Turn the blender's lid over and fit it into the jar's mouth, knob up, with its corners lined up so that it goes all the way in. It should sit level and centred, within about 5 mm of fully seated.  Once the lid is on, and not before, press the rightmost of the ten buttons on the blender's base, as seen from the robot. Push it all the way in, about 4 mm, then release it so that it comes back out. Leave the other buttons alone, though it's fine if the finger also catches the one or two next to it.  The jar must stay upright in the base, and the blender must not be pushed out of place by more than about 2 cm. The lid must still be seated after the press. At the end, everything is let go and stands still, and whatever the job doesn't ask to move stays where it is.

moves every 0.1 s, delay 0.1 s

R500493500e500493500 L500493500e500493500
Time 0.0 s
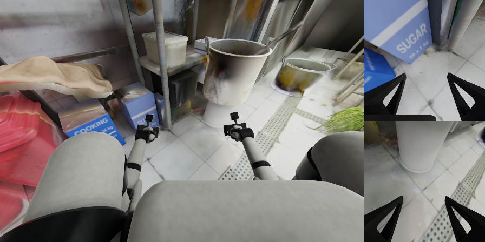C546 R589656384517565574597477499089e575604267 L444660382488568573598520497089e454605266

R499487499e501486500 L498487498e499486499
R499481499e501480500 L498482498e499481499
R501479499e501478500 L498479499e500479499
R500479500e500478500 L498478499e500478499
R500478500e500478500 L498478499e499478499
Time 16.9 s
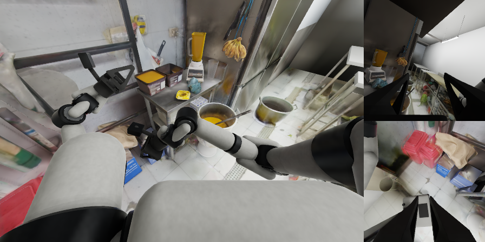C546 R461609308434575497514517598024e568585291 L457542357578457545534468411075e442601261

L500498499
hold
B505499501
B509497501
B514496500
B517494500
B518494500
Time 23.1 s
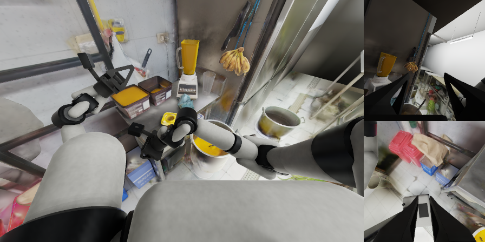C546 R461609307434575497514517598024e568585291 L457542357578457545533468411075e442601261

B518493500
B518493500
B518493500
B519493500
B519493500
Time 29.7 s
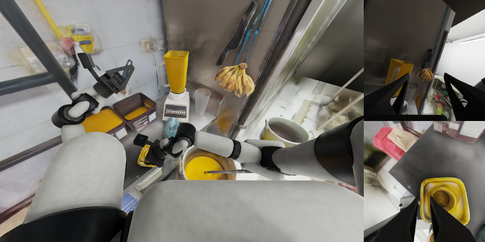C546 R461627309434575497514516598024e571584290 L457542357578457545533468411075e442601261

R500508498
R500506498
R500503498
R499500498
R500500497
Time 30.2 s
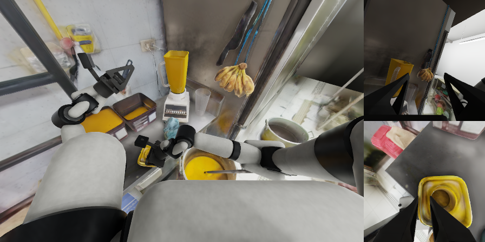C546 R461629309434575497514516598024e571585289 L457542357578457545533468411075e442601261

R500500497
R499500498
hold
hold
R500500499499499500477
R500500499499499499477
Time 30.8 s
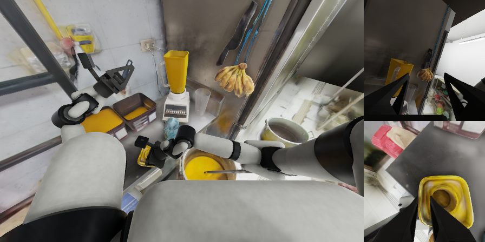C546 R461629308434575496513517598017e571585289 L457542357578457545533468411075e442601261

R500499501500500499490
hold
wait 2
R503484502502500503498
R505470503504500506498
R503472502503500506498
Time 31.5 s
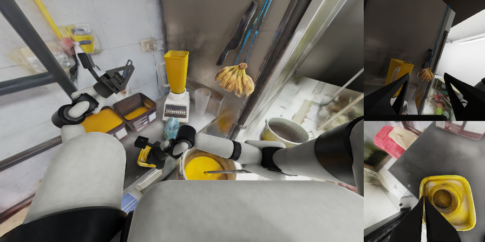C546 R461627307433574495511517598003e573584289 L457542357578457545533468411075e442601261

R511475512505501508498
R520475515506501512498
R522477515506500510498
R524480517507500509498 L502499501499501499500
R523475516508500512498 L504499501499502498500
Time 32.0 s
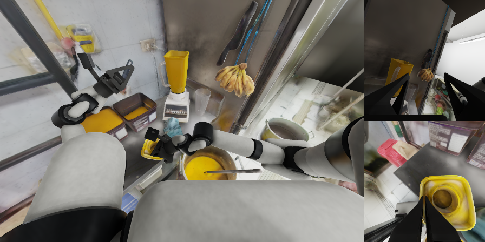C546 R468617312422563501510511599003e586579286 L457542357578457545533468411075e442601262

R522476516508500511498 L505499501498502498500
R525480516507500510498 L507500503497503497500
R525476514507500512498 L509500504496505496500
R522476513507500511498 L508499504496505496500
R522480511506500511498e522479487 L509499505495505496500
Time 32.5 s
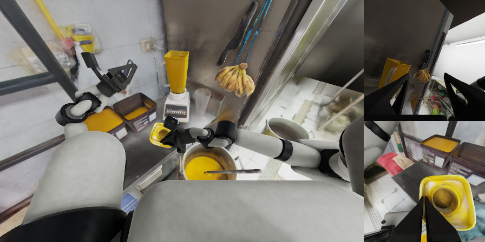C546 R480605320411545508509499600003e600571279 L460541357579455542527465410075e443601263

R522475513507499513498e520478488 L512499506494506495500
R520478512506500510498 L512500505495505495500
R520479516506501510498 L511500505495506495500
R518473513506500513498 L514500506493507495500
R515478511505500511498e508488495 L512499506494506496500
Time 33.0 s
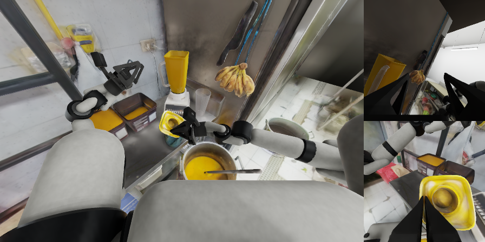C546 R489593326404525512510489599003e608564273 L465541359579452538515456412075e445601267

R514479512505500510498e506489497 L512498505495506495500
R514472514507499512498 L513500506494507494500
R511472512507499511498 L512500505495506495500
R509474512505500511498 L512499505495506496500
R508471512505500513498 L514499505493507495500
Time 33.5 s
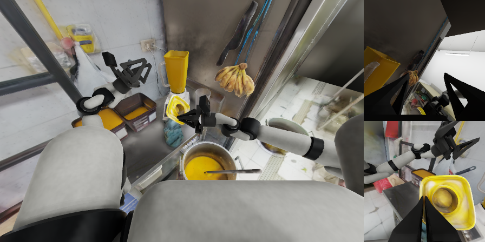C546 R495581333401505513512480597003e611562272 L471540361579448533502448415075e447600271

R507473512506500511498 L512499505494506496500
R503470511506499511498 L511499505495506495500
R502466511507499513498 L514499505494507495500
R502469511506500512498 L514500504495506496500
R502469511506500512498 L512499505495506496500
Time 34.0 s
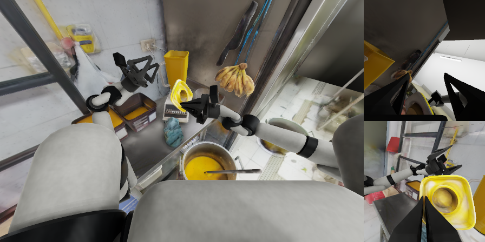C546 R498568339402485513516472595003e609566273 L477539363578444530488441420075e451599276

R502466512507499514498 L514500506494507495500
R502469511506499512498 L513500505494507495500
R501469510506499512498 L512499504495506495500
R502468510507500512498 L513499504495506496500e500497504
R503468511506500511498 L514500504495507496500e498497503
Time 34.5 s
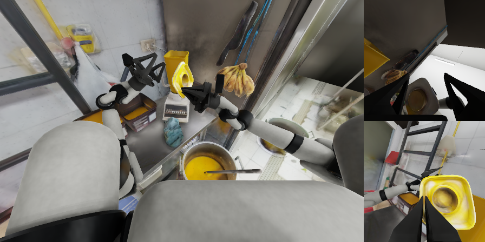C546 R499555344407465509522466592003e604571276 L482538364575440526475436427075e455599279

R501480505504499507498 L507501504496503498500
R501484504503500506498 L504501504497502499500
R502482505504500506498 L506501503497503499500
R503480505504500506498 L507501504497503498500
R502484504503500506498 L506500503497502498500
